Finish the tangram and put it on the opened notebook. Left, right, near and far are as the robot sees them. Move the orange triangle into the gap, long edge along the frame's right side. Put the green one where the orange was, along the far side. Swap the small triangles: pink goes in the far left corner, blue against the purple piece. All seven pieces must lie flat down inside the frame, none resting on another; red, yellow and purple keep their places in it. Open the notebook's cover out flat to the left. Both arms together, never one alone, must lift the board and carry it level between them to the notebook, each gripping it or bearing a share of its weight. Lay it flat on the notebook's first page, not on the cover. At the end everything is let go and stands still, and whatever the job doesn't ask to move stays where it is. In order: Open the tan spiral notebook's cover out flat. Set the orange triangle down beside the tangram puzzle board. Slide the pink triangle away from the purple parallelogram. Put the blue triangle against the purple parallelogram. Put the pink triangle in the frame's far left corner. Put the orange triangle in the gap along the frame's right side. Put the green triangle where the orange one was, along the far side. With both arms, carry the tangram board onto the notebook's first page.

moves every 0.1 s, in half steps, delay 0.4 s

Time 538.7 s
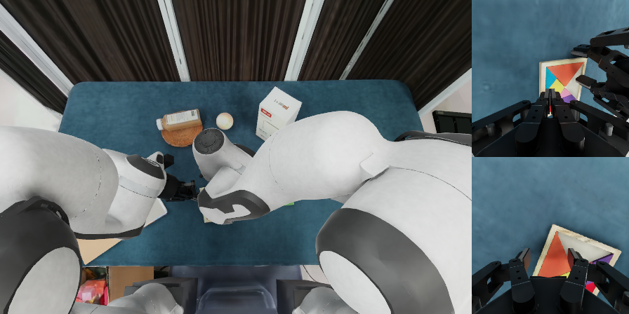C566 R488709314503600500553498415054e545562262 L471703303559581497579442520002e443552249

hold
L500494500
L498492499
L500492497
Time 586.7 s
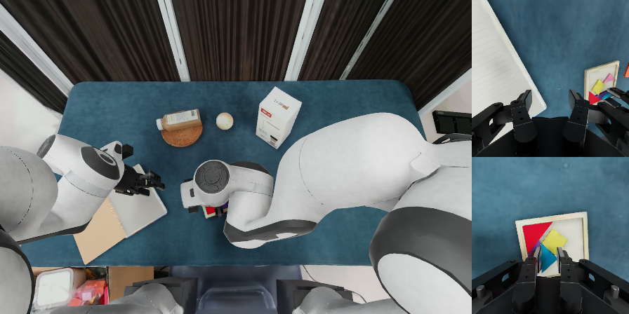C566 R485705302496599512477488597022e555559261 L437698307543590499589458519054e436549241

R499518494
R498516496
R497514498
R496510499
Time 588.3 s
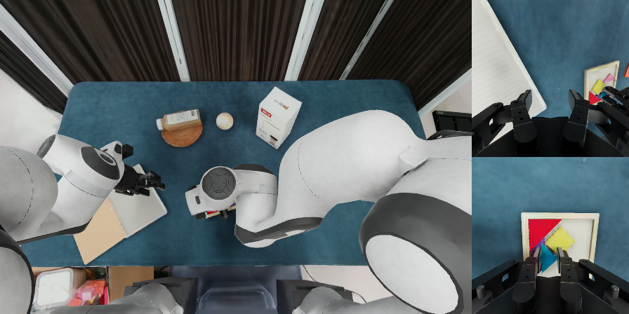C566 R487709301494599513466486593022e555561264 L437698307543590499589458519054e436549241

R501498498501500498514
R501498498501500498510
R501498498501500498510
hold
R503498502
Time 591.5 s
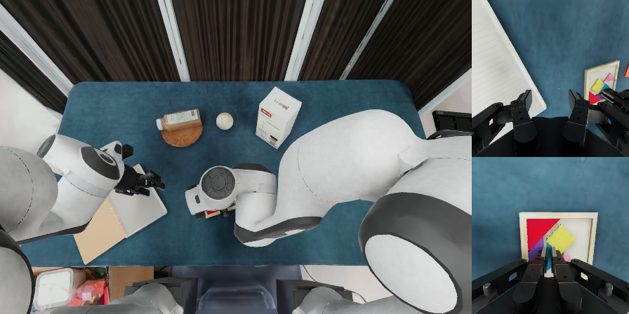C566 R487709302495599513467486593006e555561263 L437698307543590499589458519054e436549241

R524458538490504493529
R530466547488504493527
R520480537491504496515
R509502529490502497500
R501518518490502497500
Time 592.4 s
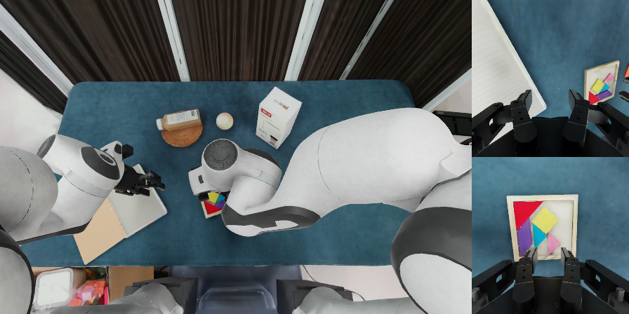C566 R492701310499600508470492595035e560558260 L437698307543590499589458519054e436549241

R488538513488500503500
R486536512489500502500
R484532511490500503500
R484528508492498501500
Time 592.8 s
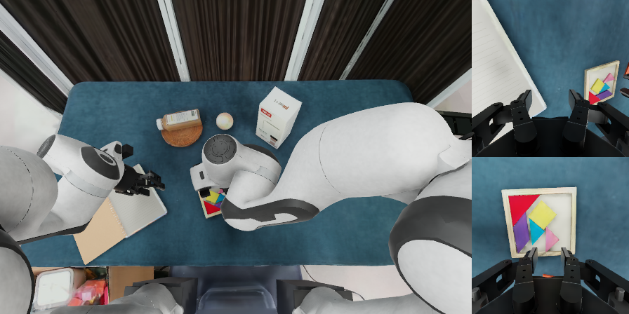C566 R494702312501600506471495596035e560559262 L437698307543590499589458519054e436549241

R484524505493498502500
R485522504494498501500
R484520501
R486518502
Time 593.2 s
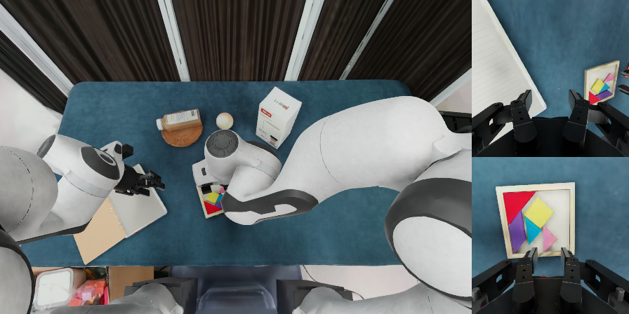C566 R494705313501600502472498596035e561561266 L437698307543590499589458519054e436549241

R486518502
R486518502
R490514503
R493508502
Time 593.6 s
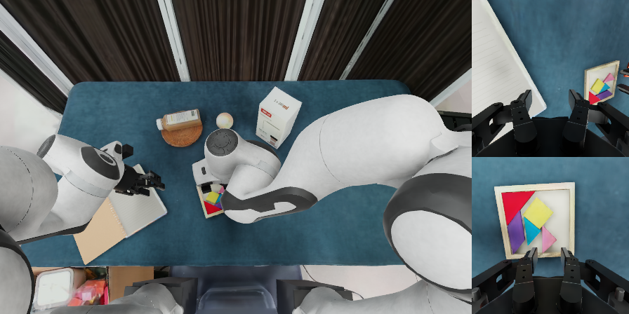C566 R494705314501600502472499596035e561562267 L437698307543590499589458519054e436549241

R499502502
hold
R503496502
R504494501
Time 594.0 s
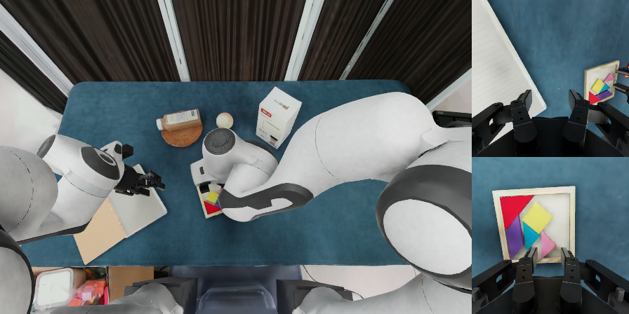C566 R492708313501600499472501596035e561564269 L437698307543590499589458519054e436549241

R504494501
R504494501
R504494501
R504494501
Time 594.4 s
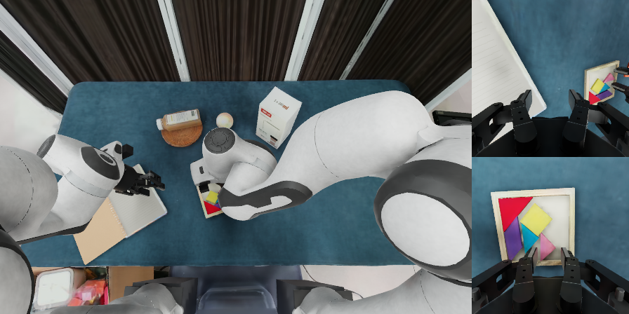C566 R492708314500600499471501596035e561565270 L437698307543590499589458519054e436549241

R504494501
R504494501
R504496501
R503496500
R504498498
R502498497
R504500495
R502500494
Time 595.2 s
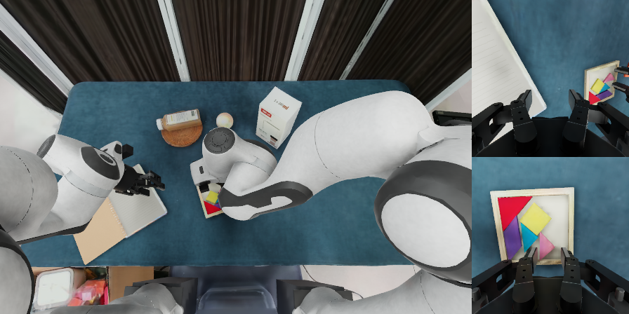C566 R492708314500600499471501596035e561565270 L437698307543590499589458519054e436549241

R502502494
R501500496
hold
hold
hold
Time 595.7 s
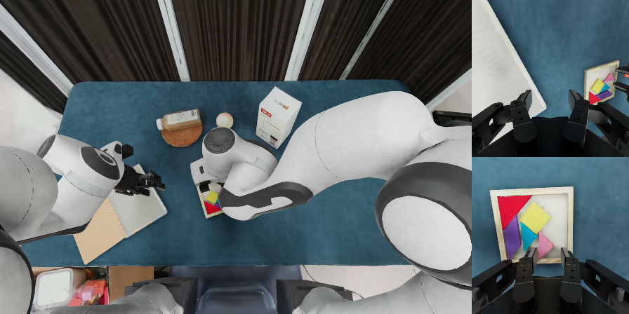C566 R492708314501600500471500596035e561564270 L437698307543590499589458519054e436549241

hold
R500502500
hold
R499506502
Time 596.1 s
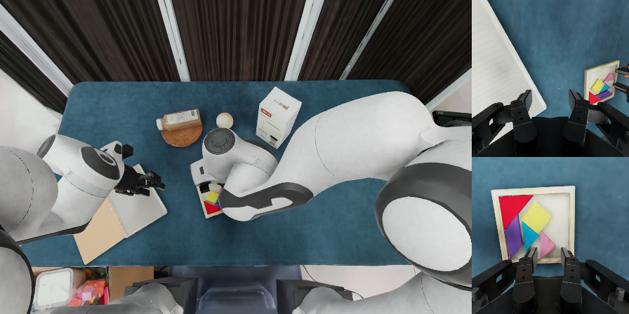C566 R492708314501600500471500596035e561564270 L437698307543590499589458519054e436549241

R497508500
R496510502
R496512502
R496512502
R496512502
R497512500
R496514502
R494512501
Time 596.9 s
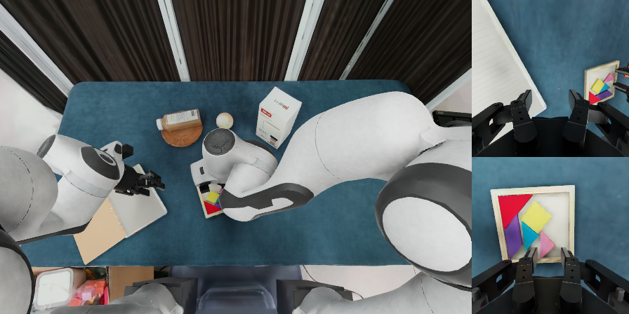C566 R492708314501600500471500596035e561564270 L437698307543590499589458519054e436549241

R493512500
R490510500
R490508500
R490508503
R494506505
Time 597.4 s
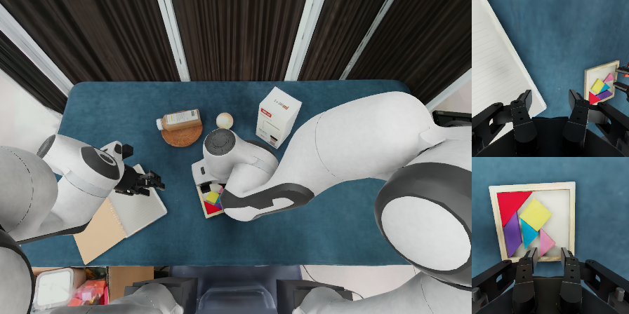C566 R493708314502600500471500596035e561564270 L437698307543590499589458519054e436549241

R495504506
R496504505
R496502505
R498502503
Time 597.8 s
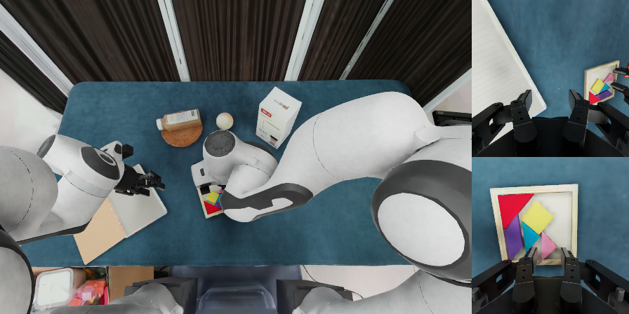C566 R493710313501600500471500596035e561565271 L437698307543590499589458519054e436549241

R498502503
R500502503
hold
hold
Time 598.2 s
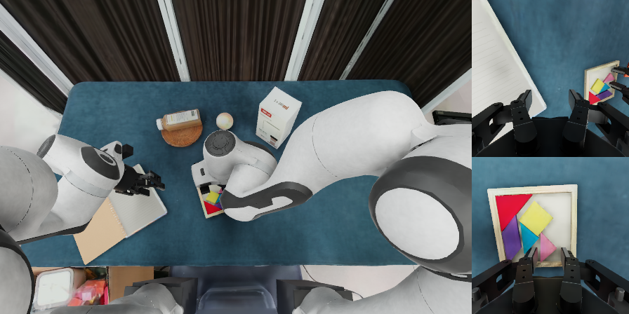C566 R492711314501600499471501596035e561566272 L437698307543590499589458519054e436549241

hold
R498498503
R498498503
hold
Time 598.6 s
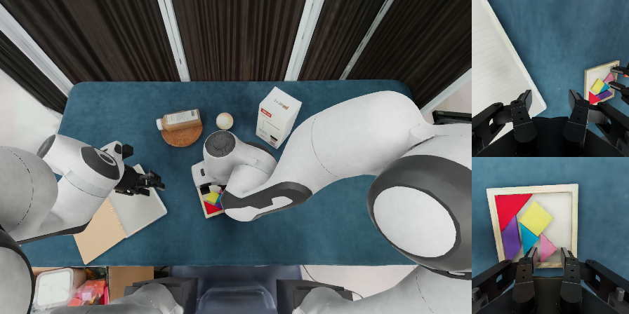C566 R492711314501600500471501596035e561566272 L437698307543590499589458519054e436549241

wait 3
R503500500500500500478
R503500500500500500478
R501500498500500500479
R501500498500500500491
R501500498500500500490
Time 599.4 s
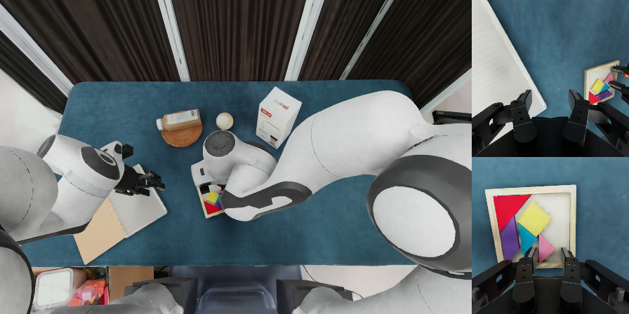C566 R492711314500600500471500596034e561566272 L437698307543590499589458519054e436549241

R501500498500500500490
hold
hold
hold
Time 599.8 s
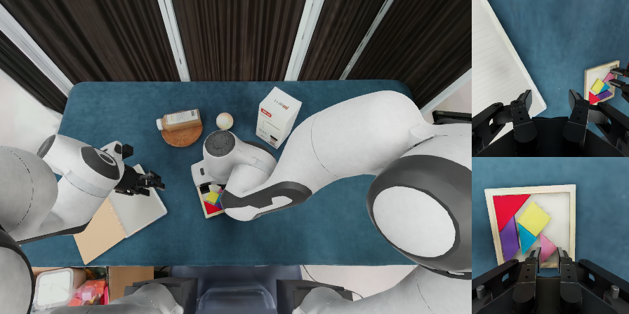C566 R492711314500600500471500596022e561566272 L437698307543590499589458519054e436549241

hold
R501476498
R500452497
R496442495500516500490
R499438494501530498490
R503448492502542494490
R502458487504550491490
R499468482504552491490
R494476478504554491490
R493480480504554491490
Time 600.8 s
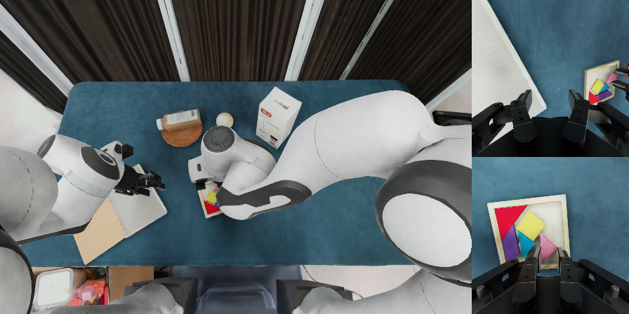C566 R489706315497600500480500598022e561565270 L437698307543590499589458519054e436549241

R495482484504554491490
R495482486504554491490
R493480490504556491490
R490478493504556491490
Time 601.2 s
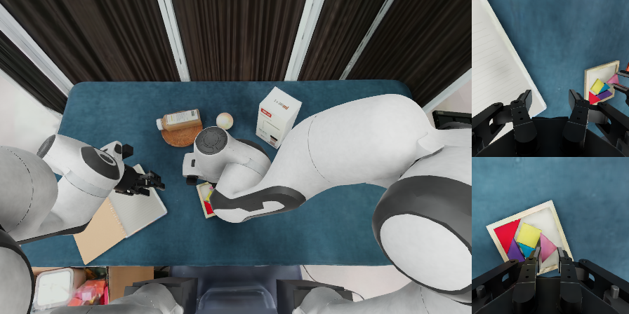C566 R486704313499600502506498600022e558562267 L437698307543590499589458519054e436549241

R486478495506556492490
R484478495506554492490
R485478494505554494490
R485478494503554492490
